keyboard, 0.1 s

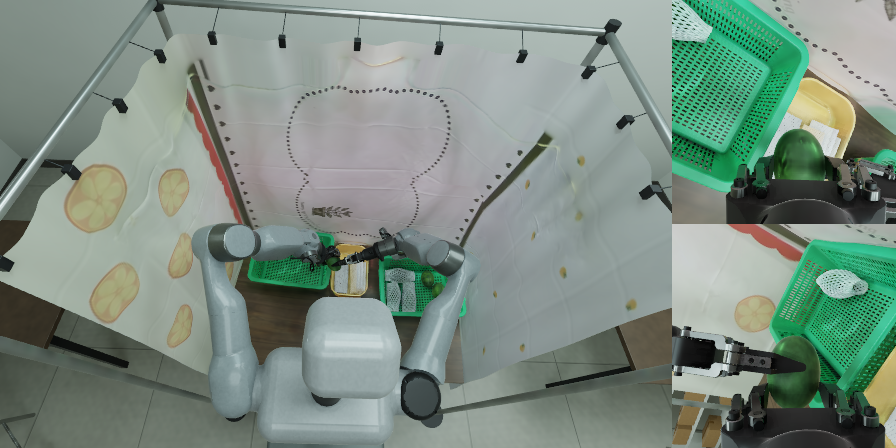R 30 1266 576, -89 43 -14, 34 84 43, 57. L 15 1259 593, 32 92 25, 85 -39 35, 56. Camera 1468, 2 85 52, 100 -2 0

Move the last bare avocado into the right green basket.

R> x8 L> x5
